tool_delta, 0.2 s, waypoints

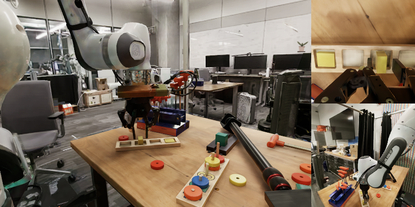R -56 236 602, 2 100 -1, -99 1 -14, 32. Camera 277, 0 21 98, 100 2 0

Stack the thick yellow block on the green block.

R496500509499498500501
